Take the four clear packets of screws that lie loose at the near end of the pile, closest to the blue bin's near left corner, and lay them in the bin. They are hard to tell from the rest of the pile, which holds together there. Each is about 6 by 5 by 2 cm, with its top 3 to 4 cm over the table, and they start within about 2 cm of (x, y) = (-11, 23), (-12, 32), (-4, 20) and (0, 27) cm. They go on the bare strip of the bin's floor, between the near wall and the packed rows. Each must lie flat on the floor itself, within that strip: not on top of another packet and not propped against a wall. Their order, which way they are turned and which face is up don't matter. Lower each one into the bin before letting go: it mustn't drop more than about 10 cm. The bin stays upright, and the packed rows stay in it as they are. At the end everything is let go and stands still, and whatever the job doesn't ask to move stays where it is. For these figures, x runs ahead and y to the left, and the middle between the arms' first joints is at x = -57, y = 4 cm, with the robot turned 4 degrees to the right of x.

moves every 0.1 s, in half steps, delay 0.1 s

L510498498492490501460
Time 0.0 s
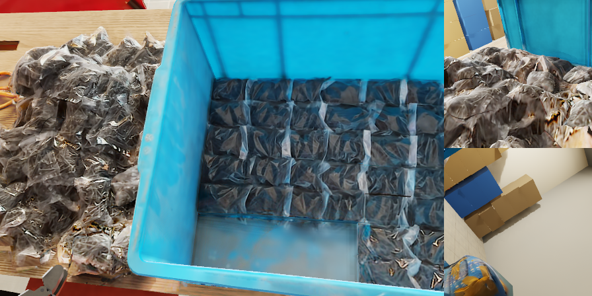C567 R585662220513538592401495515114e568658130 L374661271513542590596472499121e331642206

R496504499 L523488502484480501460
R496502499 L535484504475468498500e508510489
L545484501467460497491e512512484
L547482505465456494494
L545488503464456490500
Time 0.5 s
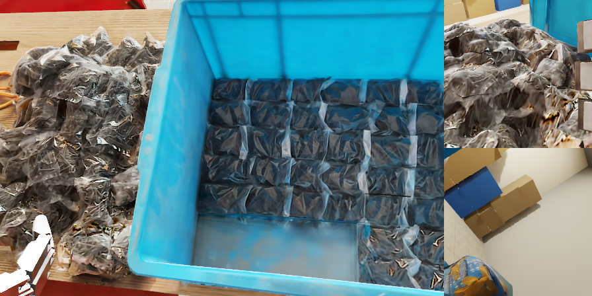C567 R585662220513537592401495515114e568658130 L381660271488563577592478532074e335645203

L543490503467456485500
L543492503467454483500
L541494502468454479500
L538496500470454477500
L538498500473454472500
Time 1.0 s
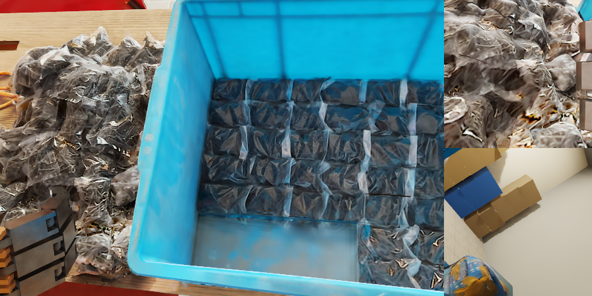C567 R585662220513537592401495515114e568658130 L391659270472586542566485573074e348653195

L536500498475454470500
L534504497477454469500
L536506496480454467500
L538506494484454464500
L535508492486452464500
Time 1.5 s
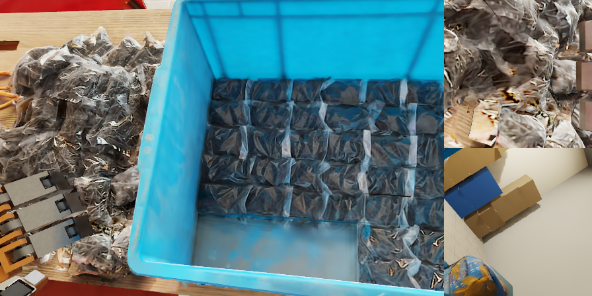C567 R585662220513537592401495515114e568658130 L401661268487599512526492596074e368658177

L527506494489462469500
L519504495494472477500
L510498500500486488500
L505494503501496494500e505498491
L501494504e495500497
